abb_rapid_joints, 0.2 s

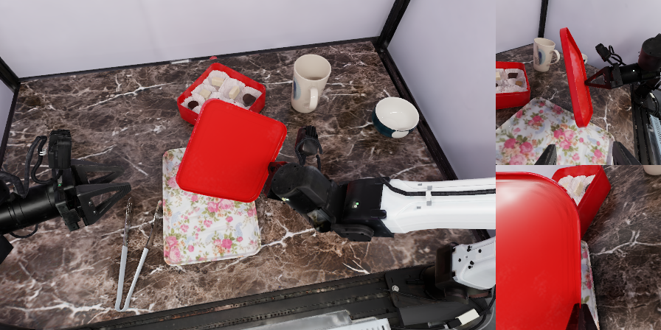R joints 66 87 47 -1 37 68, 266 -101 134, 80 26 -53, -9 -83 -54, 2. L joints -19 57 31 9 52 -5, 231 178 239, 29 -94 -18, -89 -33 31, 47. Camera -35 4 716, 48 -8 -88, -16 -99 0
T_ROB_R: MoveAbsJ [65.9,86.9,46.5,-1.2,37.0,68.0], vmax, fine, tool0;
T_ROB_R: g_MoveTo 1.6;
T_ROB_L: MoveAbsJ [-19.1,56.8,30.7,9.5,52.1,-5.2], vmax, fine, tool0;
T_ROB_L: g_MoveTo 46.9;

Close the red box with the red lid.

T_ROB_R: MoveAbsJ [68.9,90.0,45.1,19.7,45.0,58.9], vmax, fine, tool0;
T_ROB_R: g_MoveTo 0.0;
T_ROB_L: MoveAbsJ [-19.4,57.3,29.8,11.6,53.5,-4.4], vmax, fine, tool0;
T_ROB_L: g_MoveTo 45.8;
